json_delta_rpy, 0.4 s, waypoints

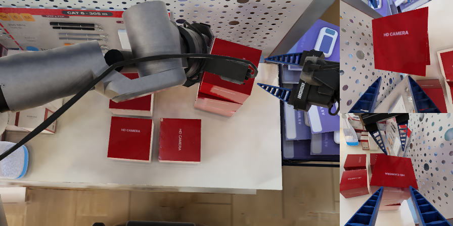R 436 -209 272, 31 82 -49, 95 -25 18, 51. L 468 -69 271, 31 -35 -88, -89 22 -40, 51. Camera 198 -8 994, 19 1 -98, 4 -100 0

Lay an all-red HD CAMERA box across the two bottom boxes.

{"right": {"position": {"x": -0.2, "y": 0.6, "z": -21.2}, "rotation": {"roll": 0.0, "pitch": 0.2, "yaw": -0.2}, "grip": 0.50}, "left": {"position": {"x": -1.4, "y": 1.6, "z": -21.0}, "rotation": {"roll": -0.6, "pitch": -4.2, "yaw": -0.8}, "grip": 0.49}}
